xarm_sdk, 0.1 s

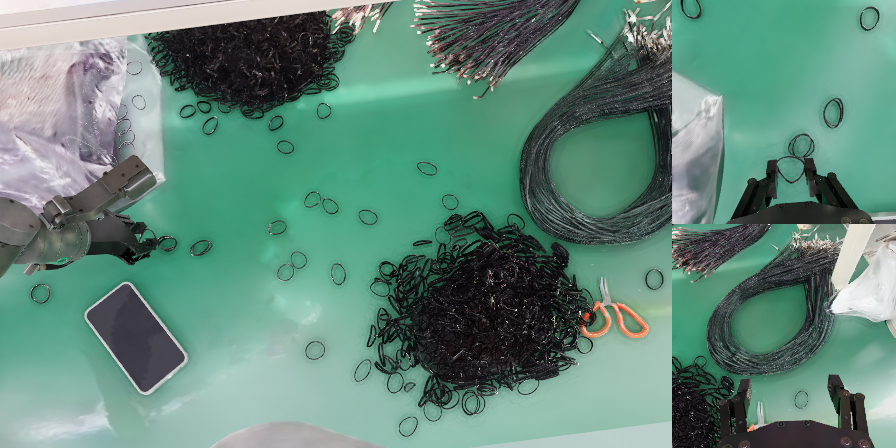R 471 -332 213, 78 20 -59, 26 -97 2, 72. L 320 399 45, 41 -24 -88, -51 -86 -1, 26. Camera 123 37 896, 33 10 -94, 30 -95 0
right.set_servo_cartesian([471.0, -332.0, 212.8, 178.1, -53.9, 16.6])
right.set_gripper_position(850)
left.set_servo_cartesian([320.2, 399.1, 44.9, -179.7, -28.6, -31.0])
left.set_gripper_position(306)

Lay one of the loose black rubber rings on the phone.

left.set_servo_cartesian([283.9, 397.4, 46.6, -179.7, -28.2, -31.0])
left.set_gripper_position(173)
